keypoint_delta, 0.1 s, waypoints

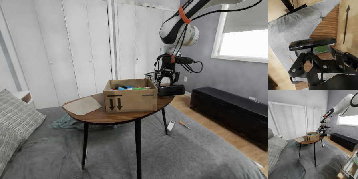R 171 209 663, -13 99 -10, -99 -14 -4, 66. Camera 261, -1 31 95, 100 3 0

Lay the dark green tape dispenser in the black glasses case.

R496516505490500501499497502
